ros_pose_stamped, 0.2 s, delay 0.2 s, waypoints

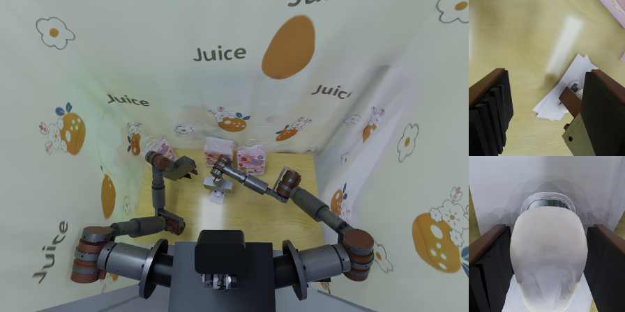R 347 50 25, 0 0 -100, -19 -98 0, 36. L 410 195 118, 3 -48 -88, 36 -81 46, 37. Camera 1 -24 1309, 40 0 -92, 1 -100 1
right_pose: {position: {x: 0.3474, y: 0.0504, z: 0.0251}, orientation: {x: 0.996, y: -0.093, z: -0.002, w: 0.002}}
right_gripper: {position: 0.0359}
left_pose: {position: {x: 0.4100, y: 0.1947, z: 0.1179}, orientation: {x: 0.951, y: 0.182, z: -0.032, w: 0.247}}
left_gripper: {position: 0.0369}

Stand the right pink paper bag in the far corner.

right_pose: {position: {x: 0.3472, y: 0.0495, z: 0.0405}, orientation: {x: 0.996, y: -0.091, z: 0.001, w: 0.002}}
right_gripper: {position: 0.0493}
left_pose: {position: {x: 0.4101, y: 0.1948, z: 0.1179}, orientation: {x: 0.951, y: 0.181, z: -0.030, w: 0.249}}
left_gripper: {position: 0.0360}
